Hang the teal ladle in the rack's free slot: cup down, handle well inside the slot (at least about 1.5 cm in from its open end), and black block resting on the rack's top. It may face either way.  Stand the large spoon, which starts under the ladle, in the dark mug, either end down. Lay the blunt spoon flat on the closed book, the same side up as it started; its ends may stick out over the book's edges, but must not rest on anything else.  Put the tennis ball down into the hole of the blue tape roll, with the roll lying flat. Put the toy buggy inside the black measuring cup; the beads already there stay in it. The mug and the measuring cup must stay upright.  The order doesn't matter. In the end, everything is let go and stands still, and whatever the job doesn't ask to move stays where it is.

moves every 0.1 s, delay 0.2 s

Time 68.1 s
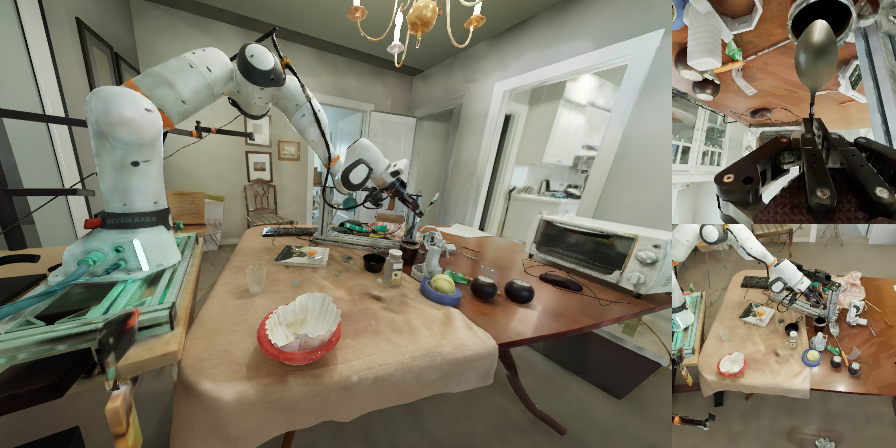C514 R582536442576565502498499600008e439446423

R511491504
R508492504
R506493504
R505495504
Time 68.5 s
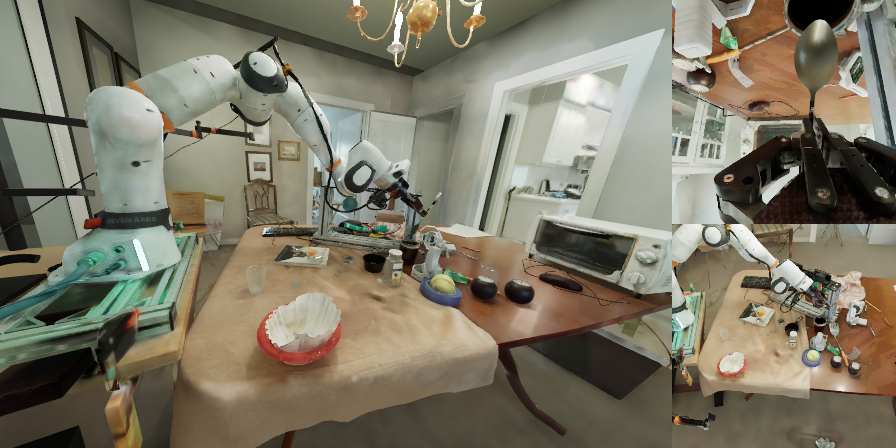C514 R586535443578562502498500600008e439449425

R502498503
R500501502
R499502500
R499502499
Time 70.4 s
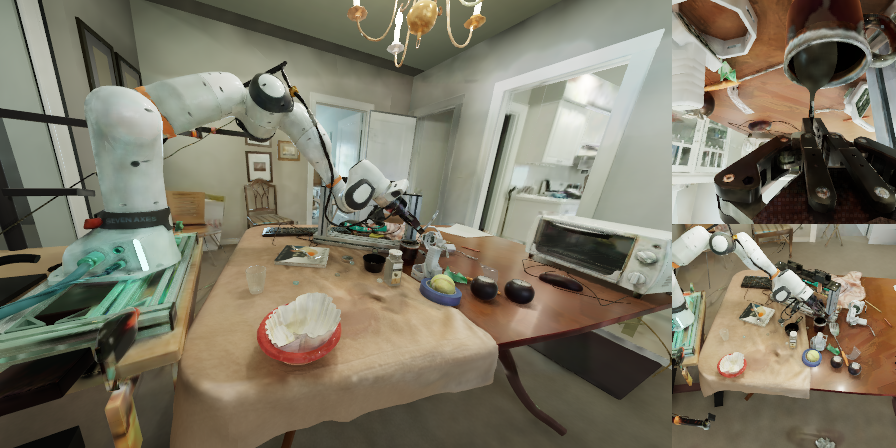C514 R586553443577564500499502600008e443461427

R502505503502499497492
R502501503502499497492
R503499502502499497492
R502498502502499497492
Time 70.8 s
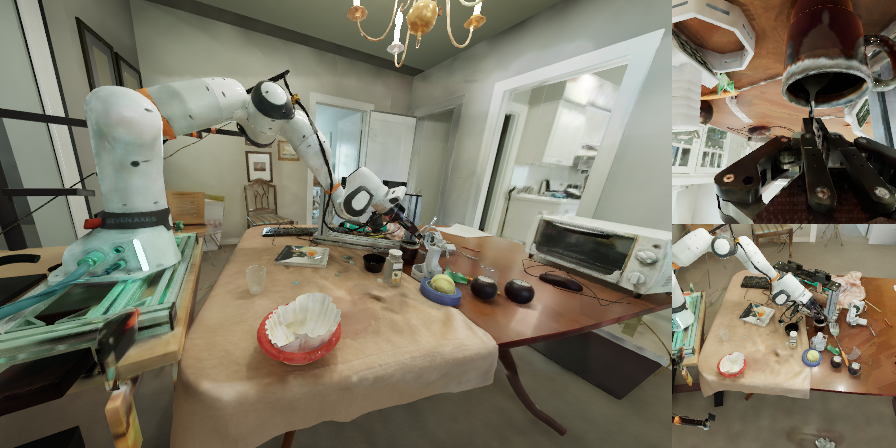C514 R585557443577564499499502600008e443465428

R502499502502499497532
R502499501502499497532
R492491500502499500531
R482483499501499503521
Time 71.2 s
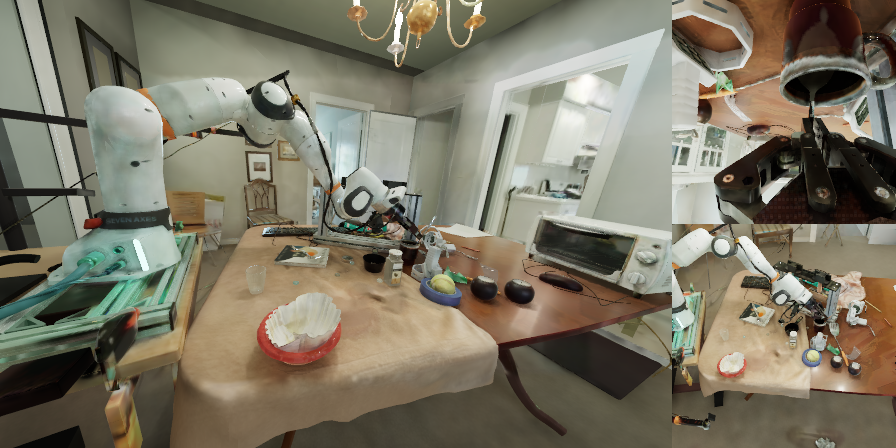C514 R585557444578563500499502600013e444465428

R468471499500499508512
R454459499500499513500
R449459499499499514500
R447465499498498515500
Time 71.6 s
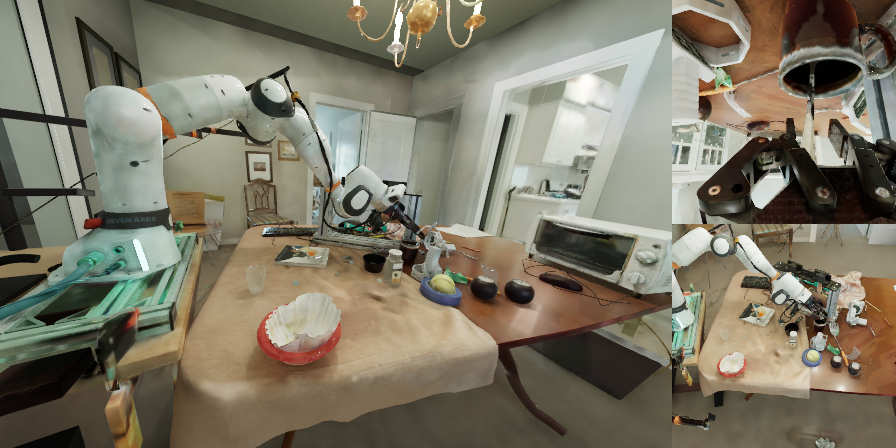C514 R585553444578562501499499600040e443461427

R455479497498498513500
R464492493497498510500
R473501491496499508500
R479505491496498506500
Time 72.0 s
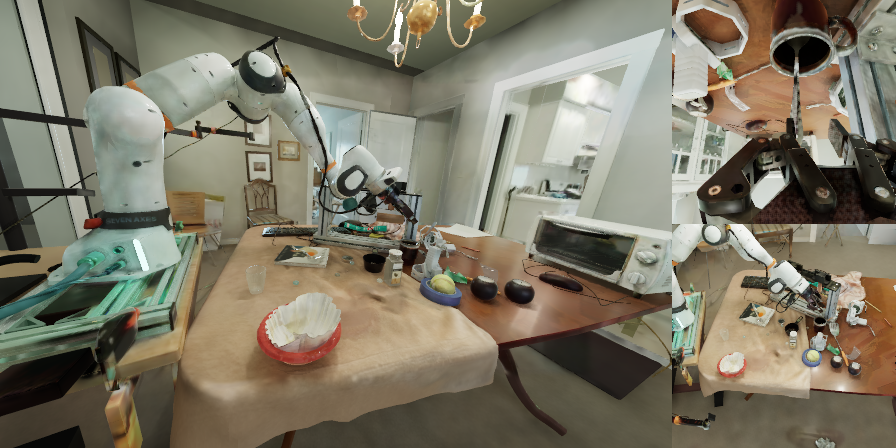C514 R577542446573568503499497600040e437447426

R482505493496498505500
R485502494496498505500
R487499495497499504500
R491497497498499503500
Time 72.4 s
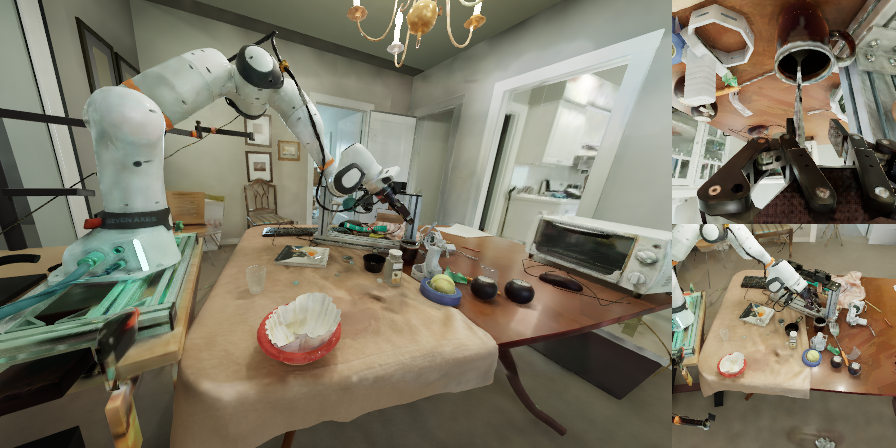C514 R574543444571570502499498600040e436445426

R495497498
R498498499
hold
R502501499
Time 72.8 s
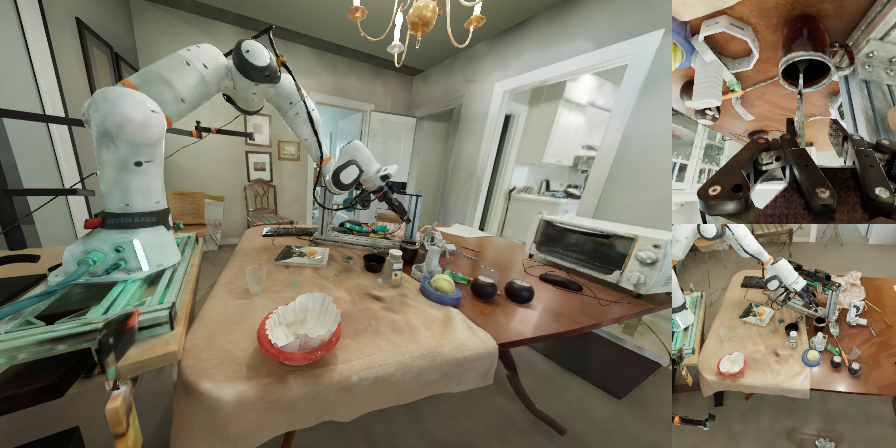C514 R571542444569572502497500600040e434442425

R502502500
R503502501
R503501501
R503501501
R503501501
R503501501
R503501501
R503501501
R503501501
R503501501
R503500501
R503500501
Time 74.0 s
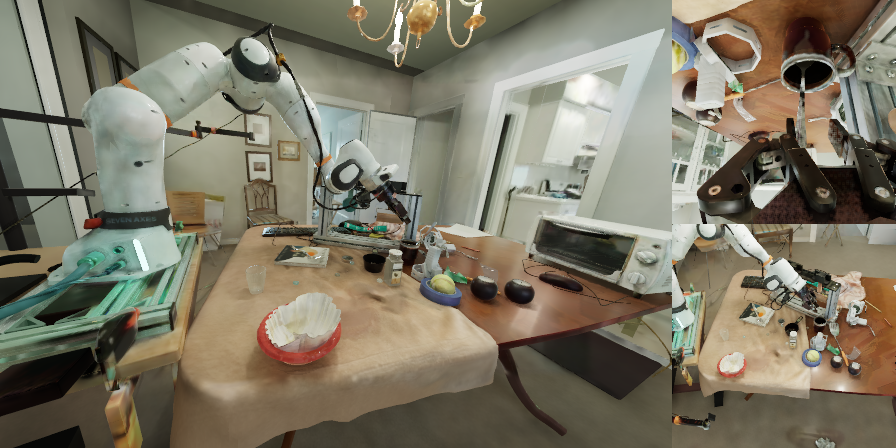C514 R570543443569573501497501600040e434441425

R503499501
R502499500
hold
hold
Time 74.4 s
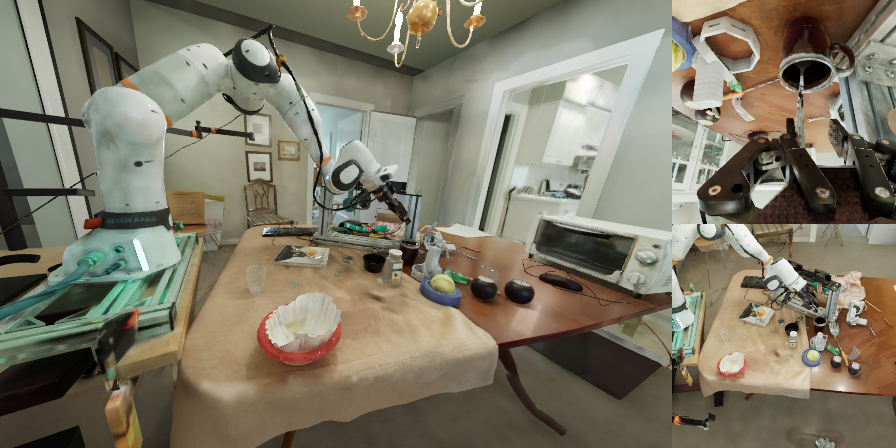C514 R571543444569572501497501600040e434442425

hold
hold
hold
hold
hold
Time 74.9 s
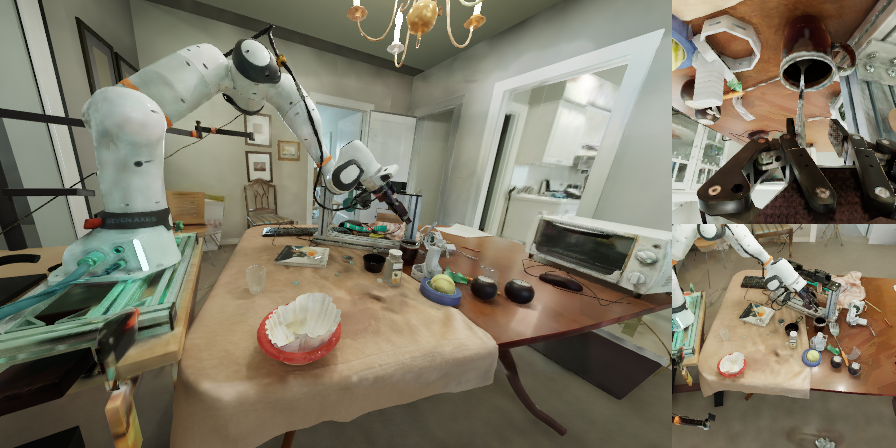C514 R571543443569572501497501600040e434442425

hold
hold
hold
hold
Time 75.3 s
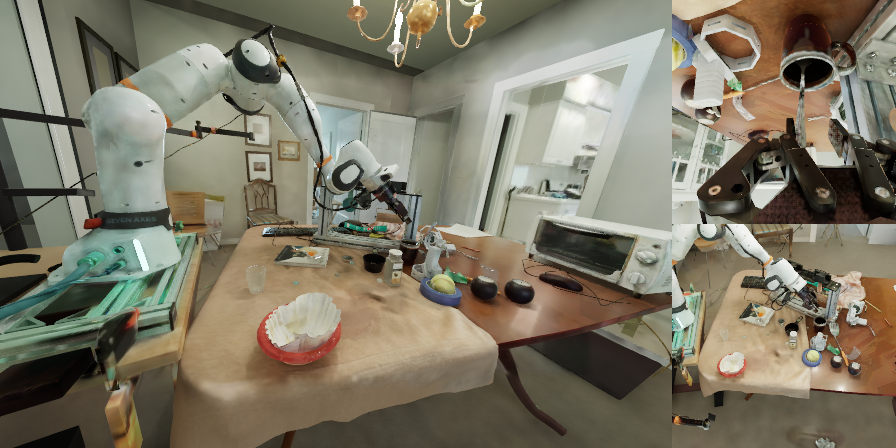C514 R571543443569572501497501600040e434442425

hold
hold
hold
hold
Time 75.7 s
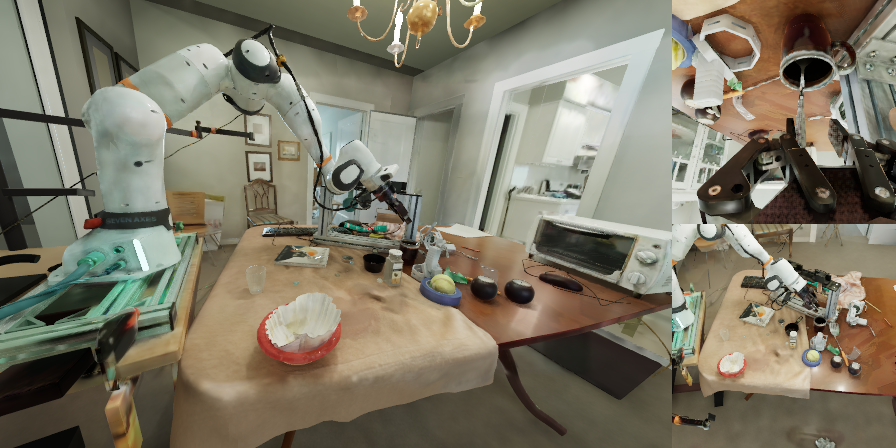C514 R571542443569572501497501600040e434442425

hold
hold
hold
hold
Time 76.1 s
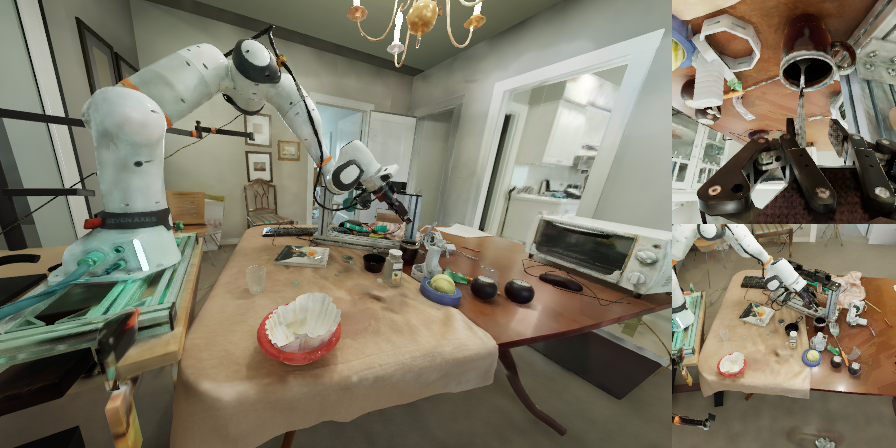C514 R571543443569572501497501600040e434442425

done
